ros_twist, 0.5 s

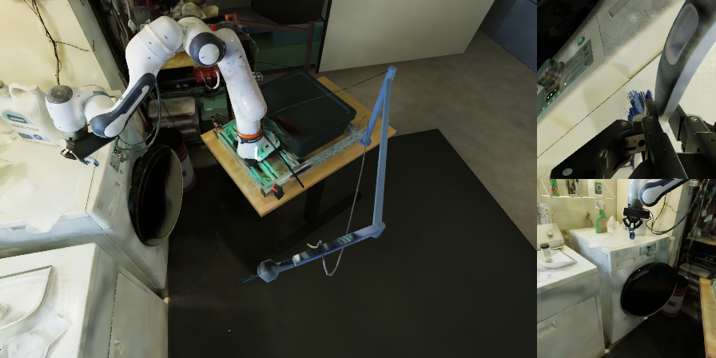R 668 -112 99, 19 -26 -95, 93 36 9, 18. Camera 497 911 965, -33 -50 -80, -83 56 0

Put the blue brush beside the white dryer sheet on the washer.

twist: {linear: {x: 0.107, y: 0.043, z: -0.004}, angular: {x: -0.01, y: 0.00, z: 0.12}}
gripper: {position: 0.000}
